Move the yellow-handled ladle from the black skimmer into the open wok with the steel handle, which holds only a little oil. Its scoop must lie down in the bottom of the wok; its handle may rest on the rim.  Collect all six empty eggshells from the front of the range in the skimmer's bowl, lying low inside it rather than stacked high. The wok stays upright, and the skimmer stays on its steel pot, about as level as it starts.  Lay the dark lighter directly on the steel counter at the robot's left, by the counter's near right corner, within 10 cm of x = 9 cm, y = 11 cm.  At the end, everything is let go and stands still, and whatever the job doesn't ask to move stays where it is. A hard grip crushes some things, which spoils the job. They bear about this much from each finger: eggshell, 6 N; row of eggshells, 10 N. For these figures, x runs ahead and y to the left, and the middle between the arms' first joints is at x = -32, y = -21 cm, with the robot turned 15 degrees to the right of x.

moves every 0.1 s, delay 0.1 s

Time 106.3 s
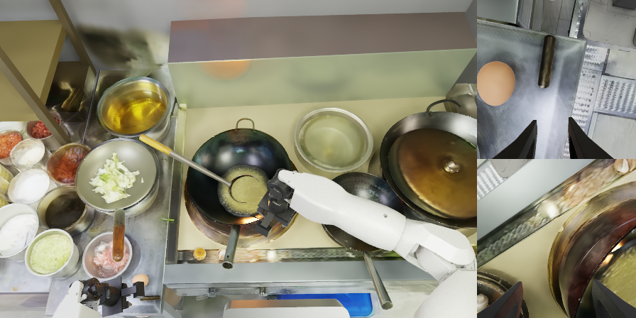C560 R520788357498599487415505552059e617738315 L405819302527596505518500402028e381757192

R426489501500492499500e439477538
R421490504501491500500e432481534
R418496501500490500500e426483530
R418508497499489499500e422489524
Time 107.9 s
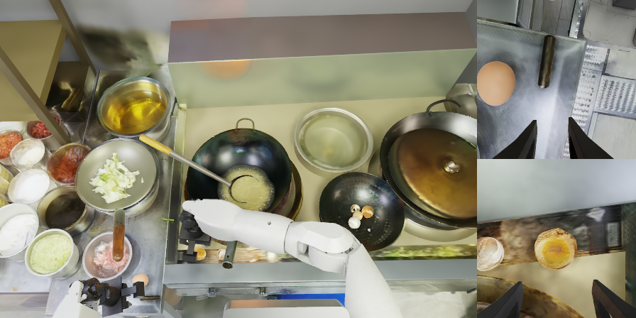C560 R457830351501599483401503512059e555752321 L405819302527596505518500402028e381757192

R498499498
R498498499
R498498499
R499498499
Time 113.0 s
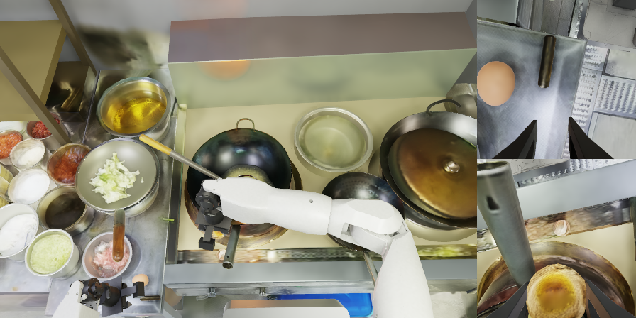C560 R480788350503599484403507521046e582732330 L405819302527596505518500402028e381757192

R572496504501504502500e571479487
R575501504501504501500e571482481
R577501508502504502500e571486475
R579505512503505502500e569490470
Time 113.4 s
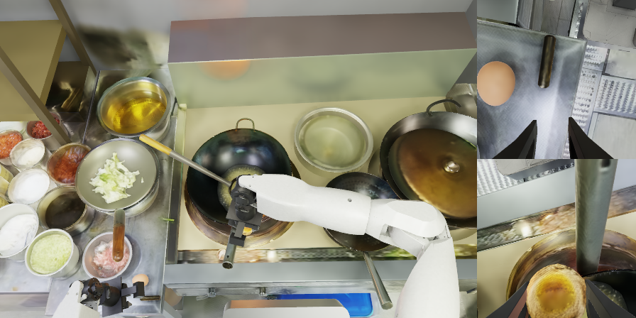C560 R502787351501599485404505526046e604727326 L405819302527596505518500402028e381757192

R581510514502505502500e566494466
R581516518502505501500e560498464
R580519521502505501500e553500463
R576523524501505500500e544503466 L508499499503505502500
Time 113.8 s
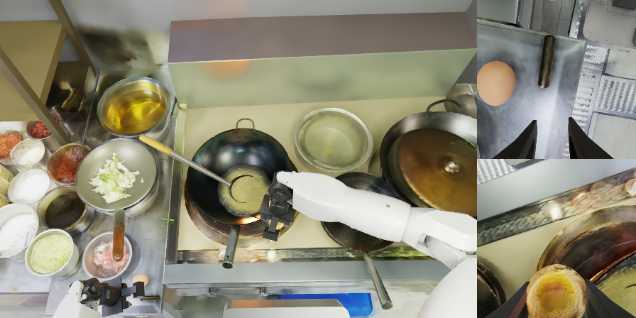C560 R526790357498599488405502530046e624724317 L405819302527596505518500402028e381757192

R570524525501505500500e535504470 L516499499506510504500
R561523526501506500500 L531499498510517507500
R553520526501505500500 L541502494512522510500e504498490
R550520529502504500500 L547501498512526510525e499499500
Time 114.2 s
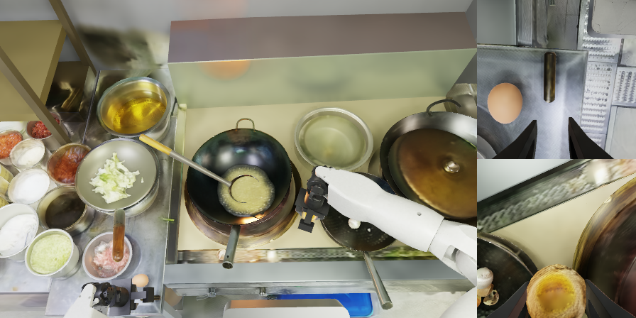C560 R553799367498599489407502537046e637726306 L413819303520597512500512401028e381757191

R551522529501504500500 L548500505512527509525
R552523529501504500500e506512488 L547502514509529508513
R553524530501504500500e503514490 L536499522507526507500
R530518515 L524496525506520506500e487503539
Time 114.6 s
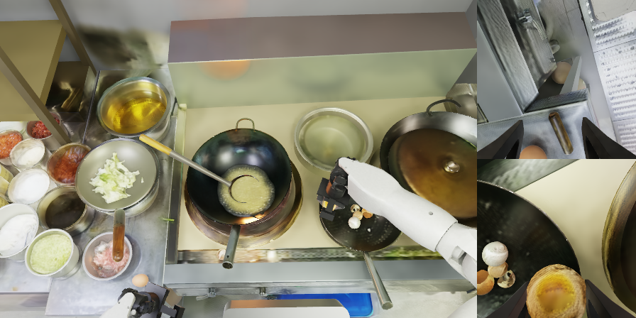C560 R573807379497600491409501541046e640728302 L433822303515597518463522410052e379756195

R530520513500503499500 L520498524505518504500
R515511511 L518500522503516502500
R528516518500502500500 L517501523503515502500
R517511512 L517500523503515502500
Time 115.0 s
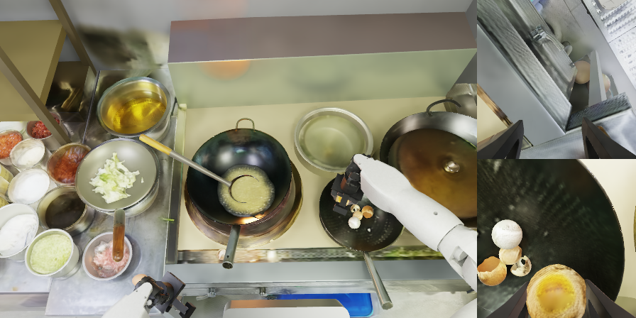C560 R585813385496600492410501544046e641730300 L442822311516597519440525424052e377759208

R527519517501502500500 L518501524503516502500
R515514511 L517501524503516501500
R526521516500502499500 L518502526502516501500
R515514511 L518502524502515500500
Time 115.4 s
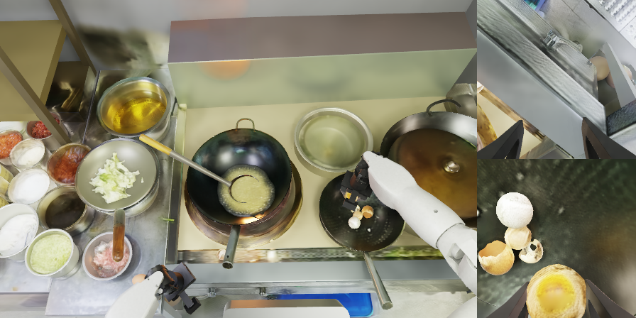C560 R595819391496600493411500546046e639732301 L449824318518597517423525441052e378764219

R519521512500502499500 L522503526503517500500
R506515507 L519503523503515500500
R514523509 L522504526504516499500
R508515506 L519504522503514499500
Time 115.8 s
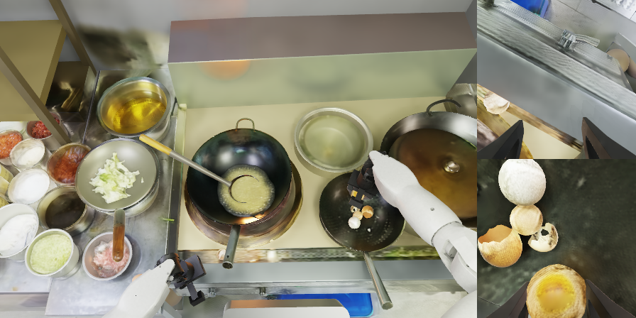C560 R602826395496600493413500549046e636734302 L458827326521597515411525461052e383770230

R507514505500501500500 L524507526503518499500
R503513505 L530511529505523499500
R503511504501500500513 L527510529505520499500e509503540
R498506502500499500513 L522506524503515499500e502495537
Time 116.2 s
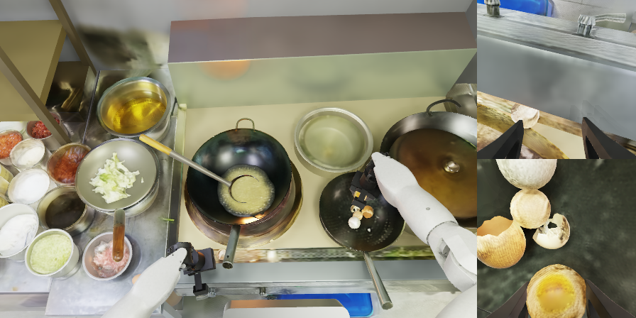C560 R606832397496600493413501549048e634737304 L468832335526596512405528489052e388774240

R494501501500499501507 L508501516502508500500
R494500502 L495497514503502502500
R496500501 L495499505
R496500501 L499503497
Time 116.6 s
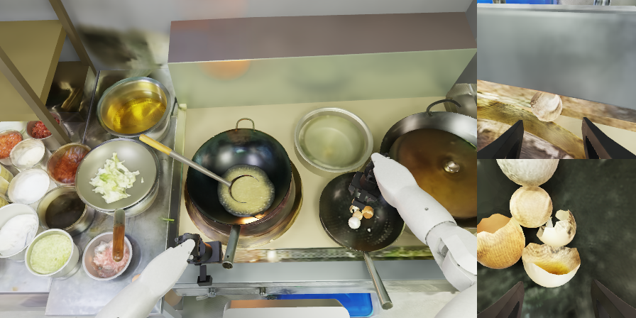C560 R607833397497600493413501549057e633737304 L472832341528595513404528500052e389774248

R496500502 L499502497
R497500501 L499501498
R497500501 L499502498
hold
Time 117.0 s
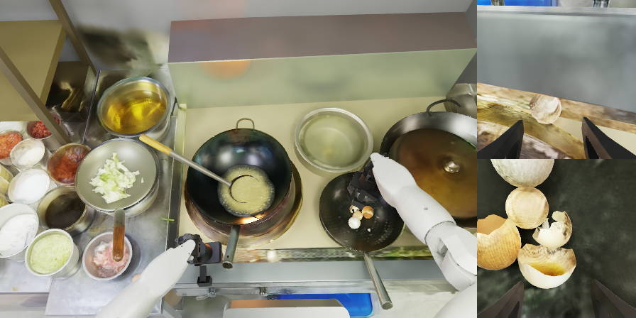C560 R606833397496600493413500549057e633737304 L472832340528595512404528500052e389774248

hold
hold
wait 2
R499490498501500499500 L505505502499500500500
R497481496501501497500 L510510505498500500500
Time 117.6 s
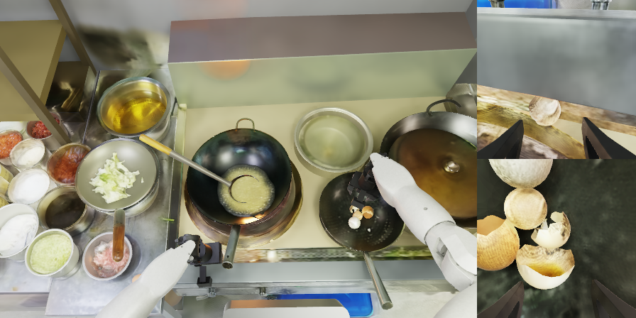C560 R605833397496600493413500548057e634737303 L472833340528595512404528500052e389774249

R496469482501501494500 L511516509e504498521
R501459473503501493500 L514517513e503496525
R511457463503501495500 L509516514
R523461457502502495500 L502516513
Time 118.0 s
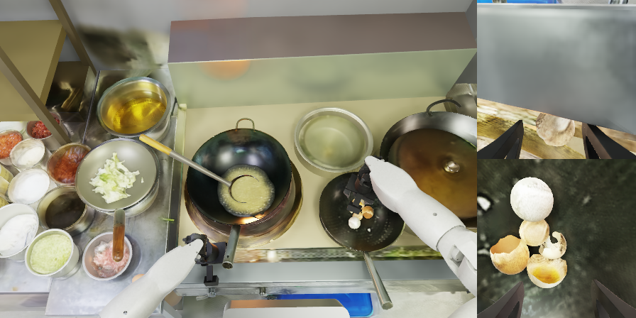C560 R601822389503600495412505548057e642732298 L476839342528595510404529499052e391774254

R532467456500502497500 L503510508500500501495e501496514
R525479472 L508503502499501499495e496491515
R500500500500500500500 L500500500500500500495
R500500500 L500500500500500500495
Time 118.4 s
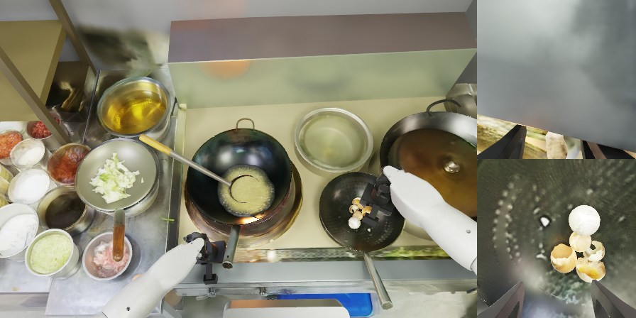C560 R610812376506600495414508550057e654725286 L476843344527596510404527499046e391774256

R493497497 L497501500500500501495
R500496495 L500501500500500501495
R510499499
R507499499 Le505506496
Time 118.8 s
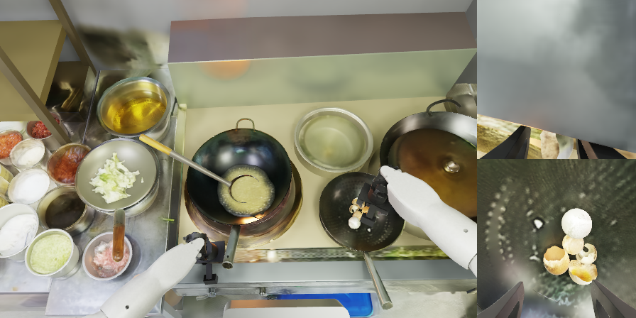C560 R607812376505600495413507548057e653725287 L475843344526596510404527499039e390772257

R502500500 Le504505496
hold
L503500499
hold
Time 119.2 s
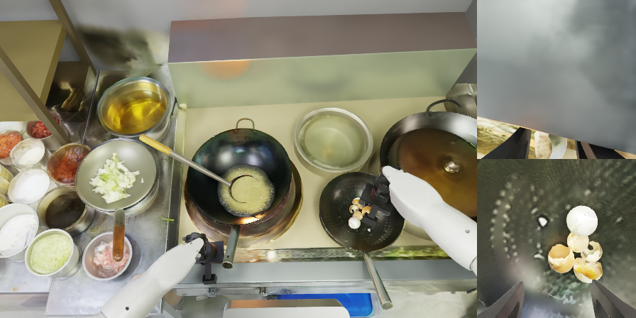C560 R608812376505600495413507549057e654725286 L474844344525596511403525498038e391773256

hold
hold
hold
hold
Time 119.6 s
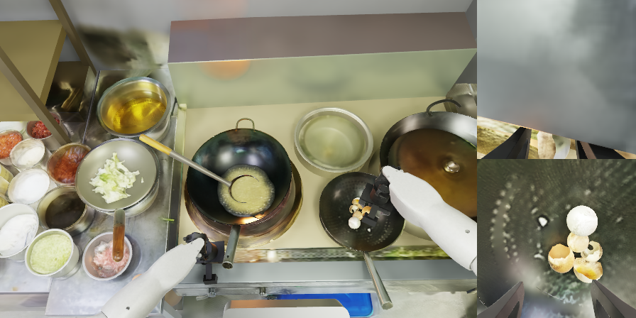C560 R608812376505600495413507549057e654725286 L475844344525596510403526498038e391773256

hold
R507495493 L498497501
R514491485 L497494501
R528484472 L496489502499499498516
R539479464 L496484504498499497516e485482512
R545475458 L495484505499500499509e484480515
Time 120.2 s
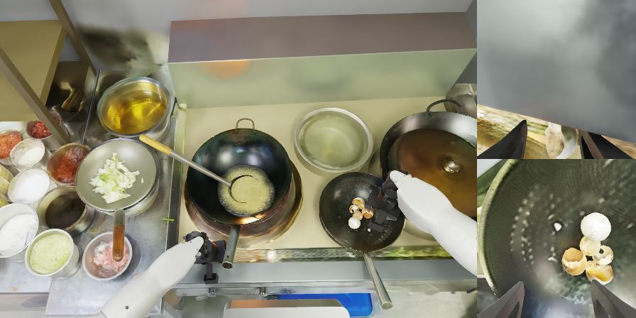C560 R614808369505600495413507548057e659721279 L476841343529595508404529498049e391772257

R546474457 L493483510
R543474457 L495487510
R542474457 L498495504
R534479466 L498499501e493489507
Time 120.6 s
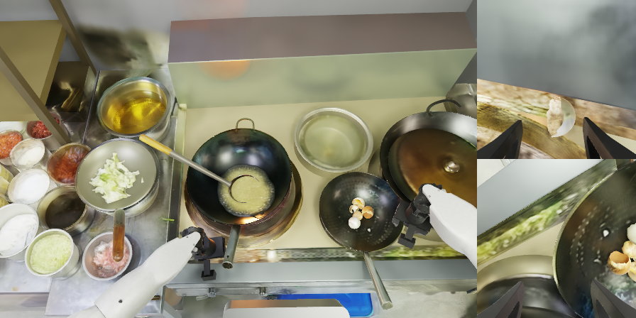C560 R631799353506600495413508548057e668713261 L474837345529595508404529497054e387768260

R526484474 Le492488509
R512492487 L496496505
R500497497 L496495507
R496499501
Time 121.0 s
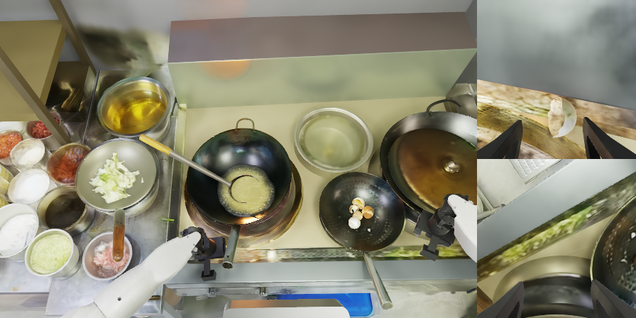C560 R641794344507600495414508550057e672708249 L474836346529595508404529498054e386766262

R496499501 L501504496
R496499501 L501502498
R496499501
R497499501
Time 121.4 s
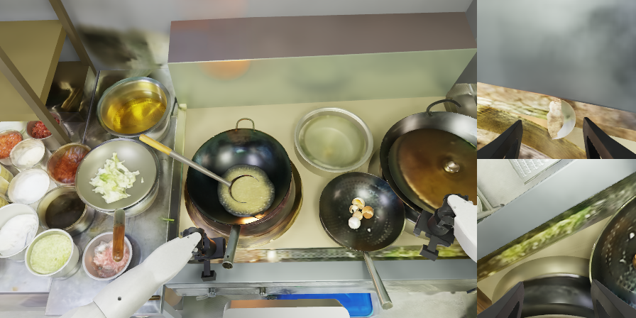C560 R640794344506600495414508550057e672708249 L475837345528596508404528498054e386765262

hold
hold
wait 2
L493500501501493500500
L487498502503487500500
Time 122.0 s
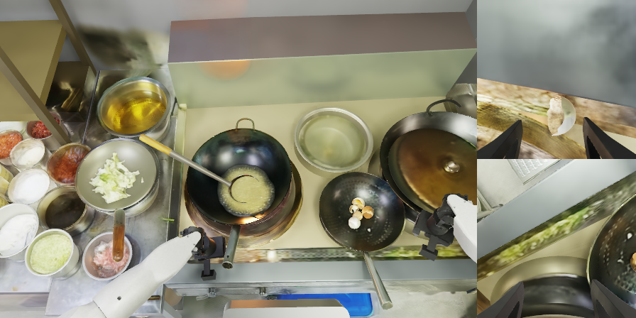C560 R640794344506600495413508549057e672708249 L474836346529595509404529496054e385765262

L483499501500483500495
L482504498497481500495
L487505498495479499500
L489505498494479499500
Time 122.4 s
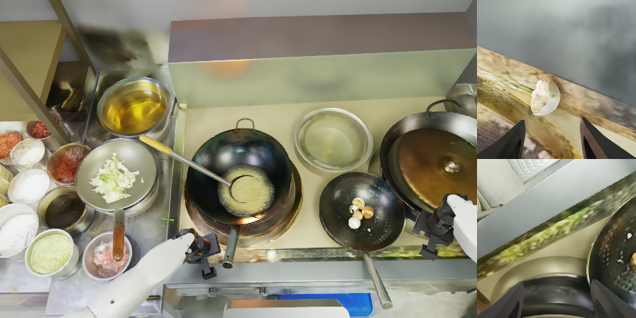C560 R640794344506600495413508549057e672708249 L469835348526595516409530472049e383764259

L491505499492480499500
L493506500492481499500
L495506502491481499500
L499506500490481499500
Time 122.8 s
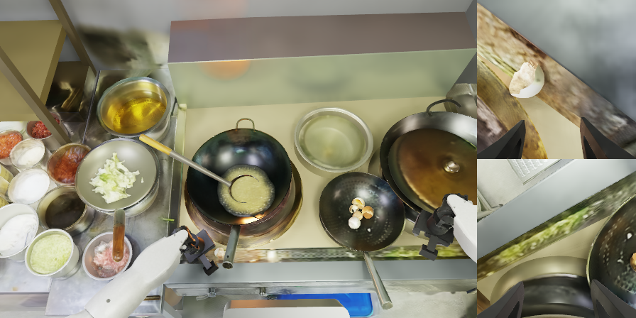C560 R640794344506600495413508549057e672708249 L463836348522596514422526443049e384766257

L501507500490481499500
L501508500490481499500
L501508500490481500500
L501508501490482500500
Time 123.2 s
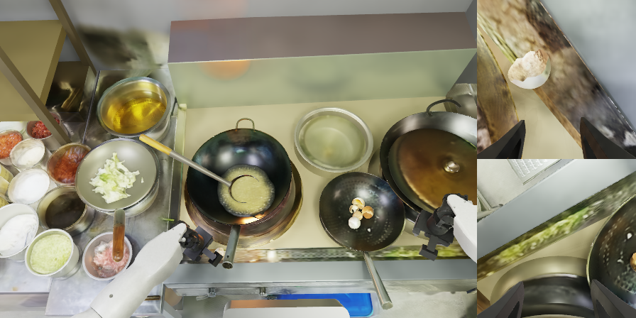C560 R640794344506600495413508549057e672708249 L461838349520598507442517420049e388770258

L503507501491484499500
L503507501492486499500
L503505499495493500500
L503503498
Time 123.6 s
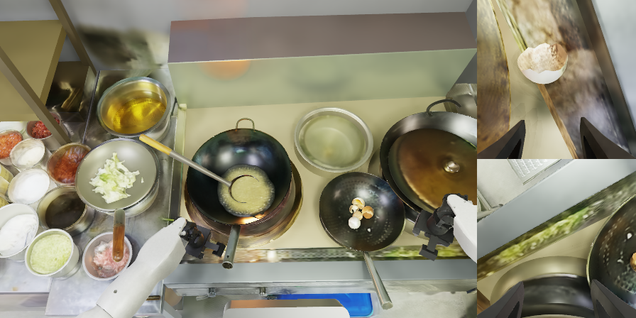C560 R640794344506600495413508549057e672708249 L461841350520598500461508408049e392773260

L502501498
L502501498
L502501498
L502500499
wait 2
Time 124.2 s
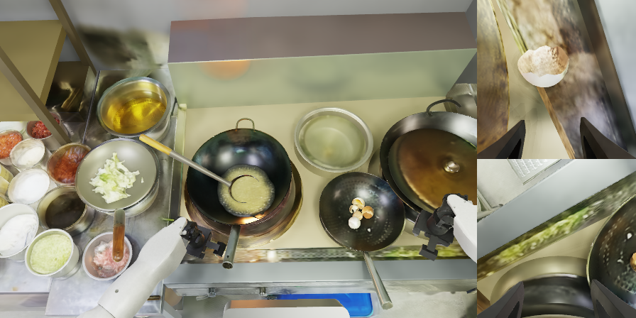C560 R640794344506600495413508549057e672708249 L462841350520598499462507408049e393774260

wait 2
L505501499500499500500
L510501499499498500500
L514501498
L516501498
L517501497
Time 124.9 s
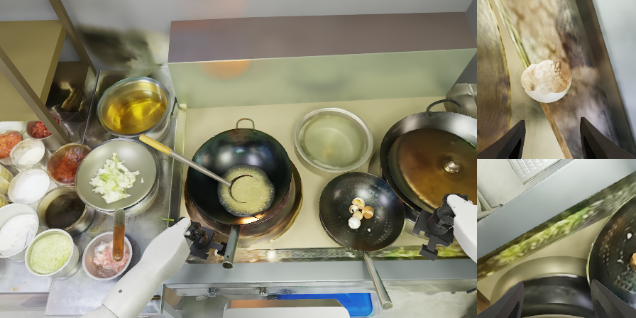C560 R640794344506600495413508549057e672708249 L465842349520598498464506407049e395775260

L517501496
L515501496
L511500497
L508500498
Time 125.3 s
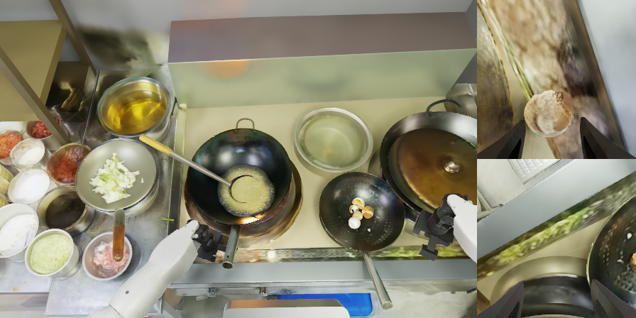C560 R640794344506600495413508549057e672708249 L471843347520598498463506407049e398777261

L507500499
L507500499
L506500499
L504500499
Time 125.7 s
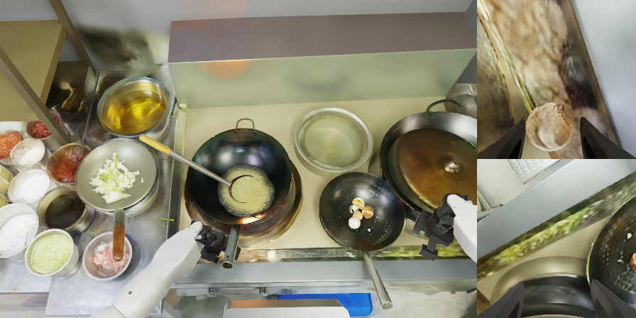C560 R640794344506600495413508549057e672708249 L474843347520598498463506407049e399778261

L502500500
hold
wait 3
L500499501500500500495
L501500501500500500495
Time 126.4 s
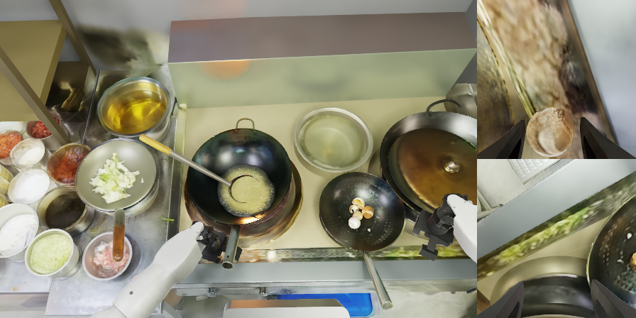C560 R640794344506600495413508549057e672708249 L475843346520598498463506407047e399778261

L501500501500500500495
hold
hold
hold
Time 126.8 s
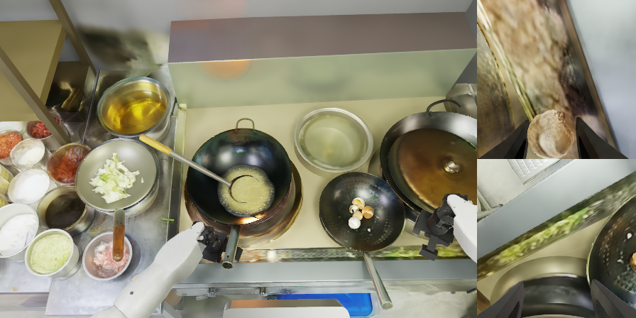C560 R640794344506600495413508549057e672708249 L475843346520598498463506407041e399778261

L499499501500500500495
L499499501500500500495
hold
hold
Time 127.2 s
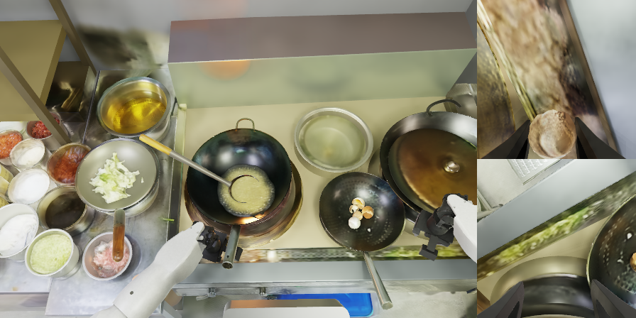C560 R640794344506600495413508549057e672708249 L475843346520598498463506407039e399778261

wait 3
L498499500
L498498500
L493497501
L489496501
L483495503
L478496502
L477497501
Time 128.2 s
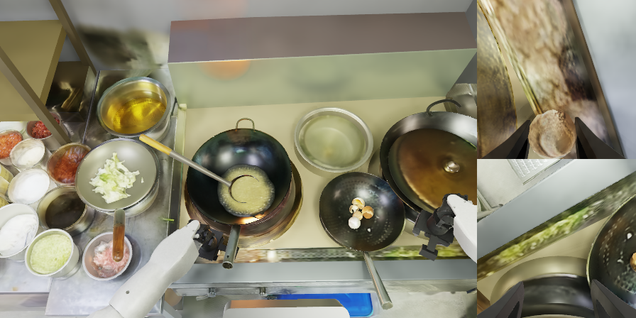C560 R640794344506600495413508549057e672708249 L471841347520598498463506407039e397777261

L478497501
L482498499
L486498497
L493499497
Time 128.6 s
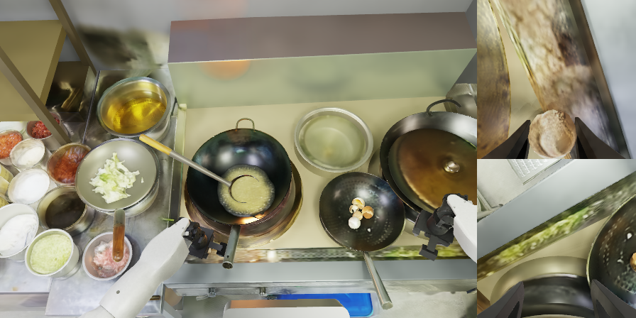C560 R640794344506600495413508549057e672708249 L463839348520598498464506407039e393774259

L497500498
L500501498
L500501498
L500501498
L500501498
hold
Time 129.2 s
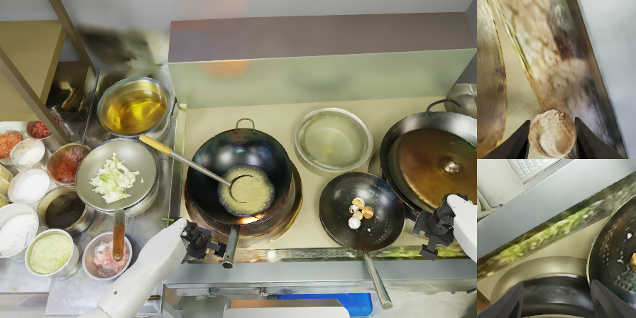C560 R640794344506600495413508549057e672708249 L462839348520598498463506407039e392773259

hold
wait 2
L497495496505500502500
L494490491510500504500
L488486484513500507500
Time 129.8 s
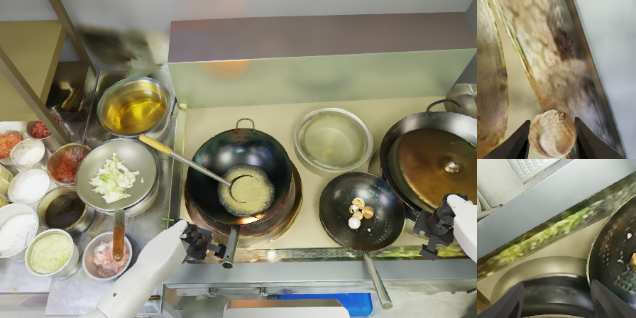C560 R640794344506600495413508549057e672708249 L462837347519598503463510408039e390772257

L485484481514501508500
L483481480515501507500
L482480480515501506500
L480480478514501505500
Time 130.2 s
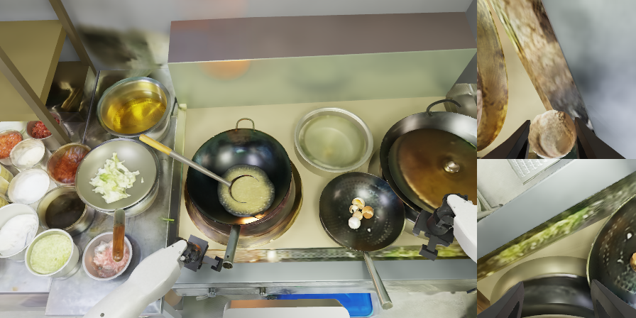C560 R640794344506600495413508549057e672708249 L457830342510596525461527412038e380765247

L479478478513501505500
L478470477511501503500
L479464477509500500500
L489453481501497495500
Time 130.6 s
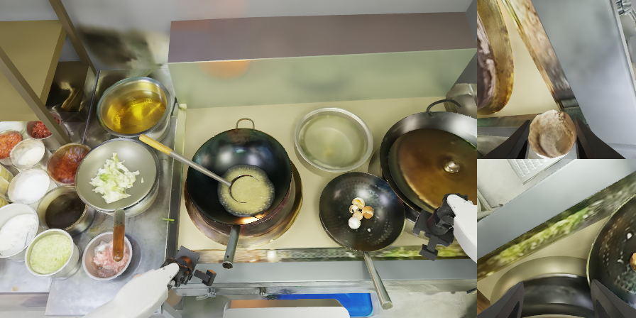C560 R640794344506600495413508549057e672708249 L451818334507590542459541419038e370752238

L499446483492495491500
L517445494485494487500
L528448503481493484500
L543454511481493481500
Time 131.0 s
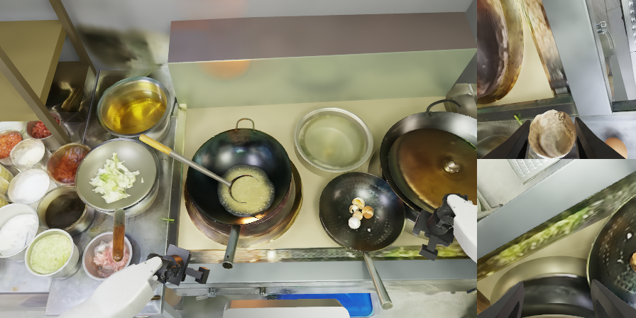C560 R640794344506600495413508549057e672708249 L452798328517594528471532410038e364742239

L550458514481493481500e535549539
L558465515481493481500e543550544
L568467513480493479500e547547548
L576474514483494480500e551544549
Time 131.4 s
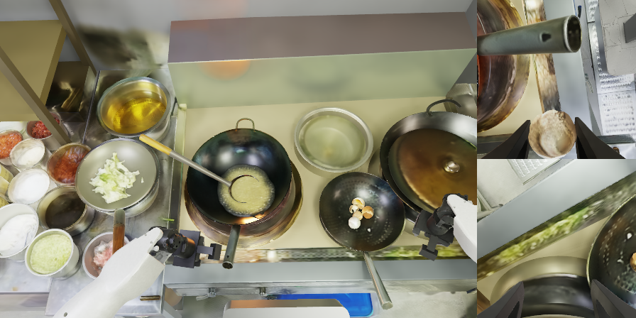C560 R640794344506600495413508549057e672708249 L468785330537593507485513402038e374755250

L581481514485495481500e555542548
L584491514488497485500e558539545
L585499514490499487500e561536542
L584504518492501490500e564531544
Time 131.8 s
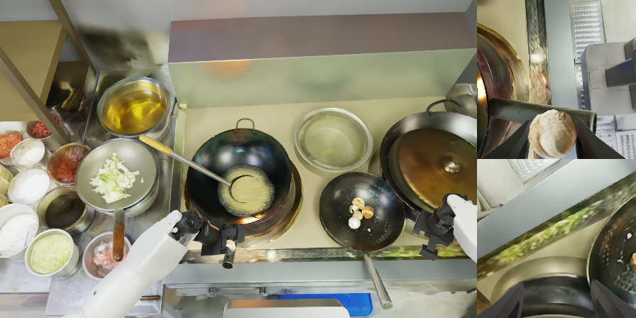C560 R640794344506600495413508549057e672708249 L491782334553585495492499400038e389768264

L583508522493502493500e566525546
L581510527494503496500e567517550
L580511532495504498500e568510553
L578511535495505500500e569502555
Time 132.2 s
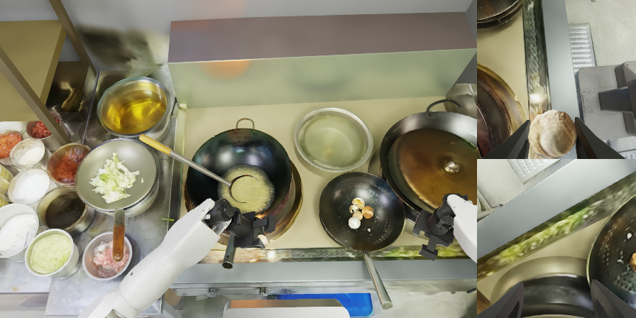C560 R640794344506600495413508549057e672708249 L515787340558580486490490401038e408776277

L576511537495506501500e570495554
L573512539495506502500e570489554
L571512539494506503500e572483552
L568513538494506504500e571479547
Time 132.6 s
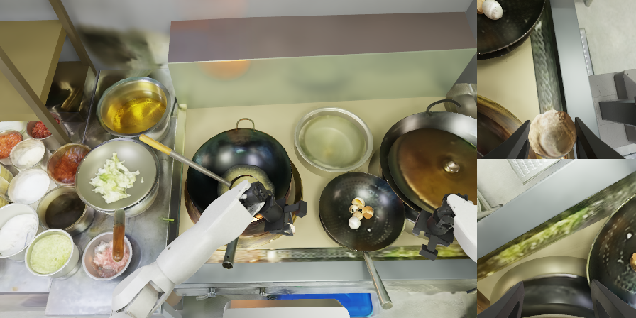C560 R640794344506600495413508549057e672708249 L538794352556580477485483403038e429775294

L565514536495506504500e571476543
L557514532496505503500e565476535
L550513527496504503500e559478527
L542513523498502503500e552481519
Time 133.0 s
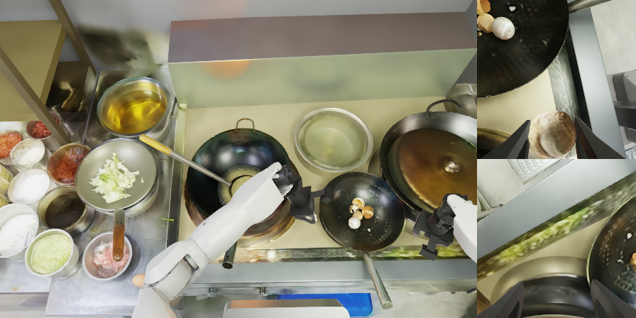C560 R640794344506600495413508549057e672708249 L557801364550581469480475405038e450769307

L537512519
L536520516500499501500
L537529516501498501500
L538540511506494502500
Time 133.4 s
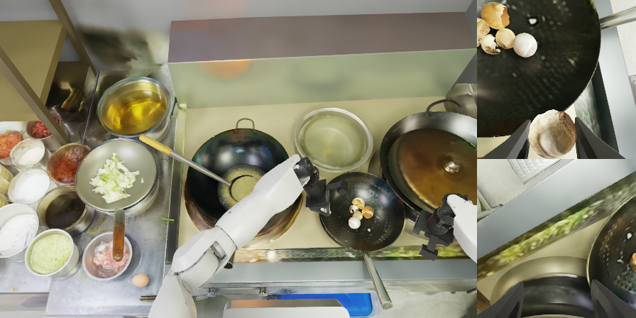C560 R640794344506600495413508549057e672708249 L570809373549581468481474405038e468764311

L539545506511491502500
L532546498513490502500
L524548493513489503500
L517536492509493503500e510513484
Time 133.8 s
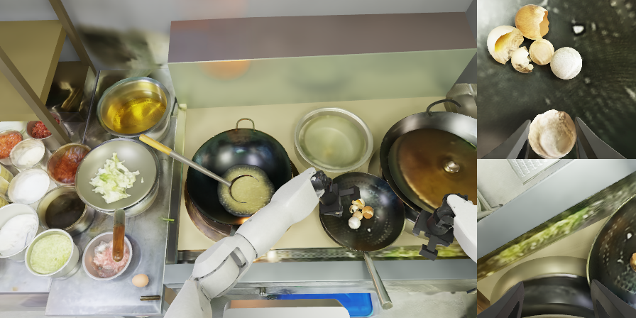C560 R640794344506600495413508549057e672708249 L583826378549587491495492400038e481767306

L513524495506496502500e508504493
L506508502503498501513
L501500505502499501513
L500500501500500501508
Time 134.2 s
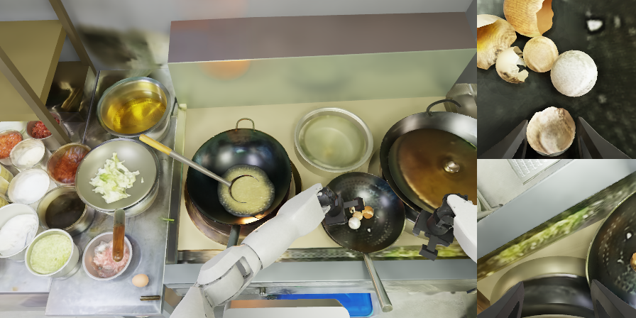C560 R640794344506600495413508549057e672708249 L587836377547588501501500400046e483770302

hold
L501498501
L502497501
L501497501
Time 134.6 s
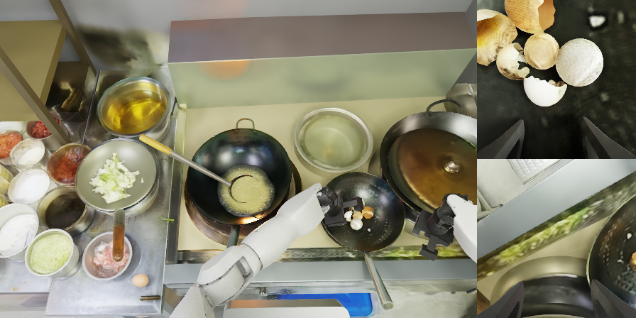C560 R640794344506600495413508549057e672708249 L586836377547588501502500400051e484770302

L502498500
hold
hold
hold
